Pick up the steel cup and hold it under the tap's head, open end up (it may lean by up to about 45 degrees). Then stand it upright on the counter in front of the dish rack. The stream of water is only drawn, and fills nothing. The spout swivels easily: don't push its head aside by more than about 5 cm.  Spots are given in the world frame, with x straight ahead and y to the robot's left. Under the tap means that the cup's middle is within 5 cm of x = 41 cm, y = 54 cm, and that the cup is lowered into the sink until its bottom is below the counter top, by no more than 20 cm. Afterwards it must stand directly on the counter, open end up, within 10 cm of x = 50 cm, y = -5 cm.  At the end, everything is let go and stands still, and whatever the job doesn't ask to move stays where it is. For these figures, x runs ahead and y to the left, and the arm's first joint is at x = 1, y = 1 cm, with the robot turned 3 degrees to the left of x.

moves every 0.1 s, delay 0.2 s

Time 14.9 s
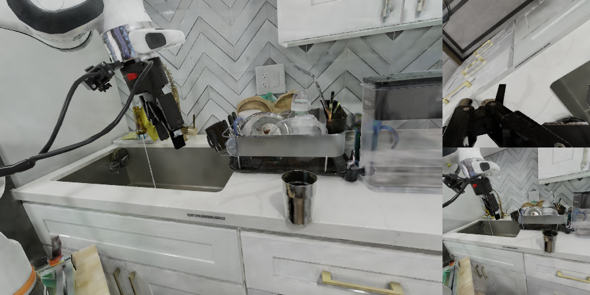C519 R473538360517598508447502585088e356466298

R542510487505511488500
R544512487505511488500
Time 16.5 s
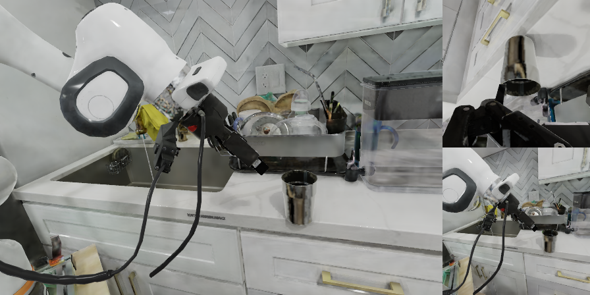C519 R515549353561578516474500597088e376456313

R511506498501502497500
R511505498501502497500
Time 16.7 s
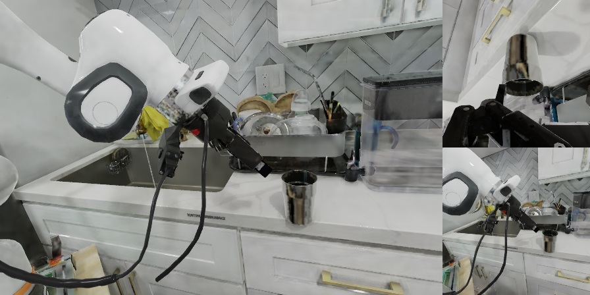C519 R516550352562577516475500597088e378455315

R508504498
R505503498
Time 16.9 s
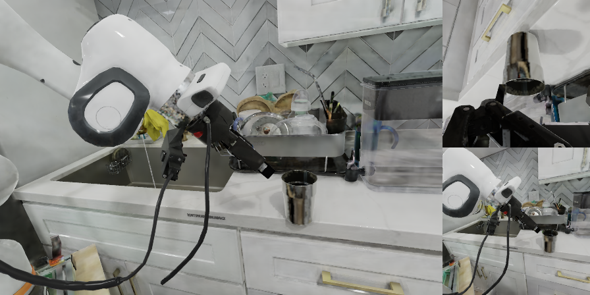C519 R517551352563576516476499597088e380455315

R504501499
R503500499
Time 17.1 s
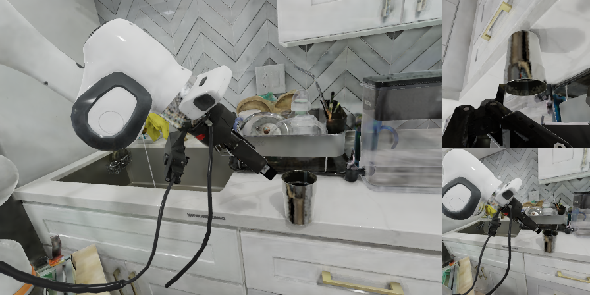C519 R518551352564575517476499597088e381455316

R503499499
R503499498
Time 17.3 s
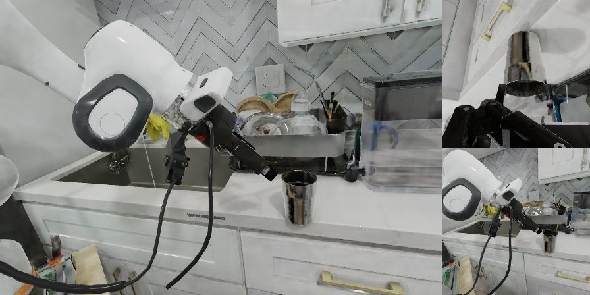C519 R518552352564575517476499597088e382454316

R502500498
R502500499
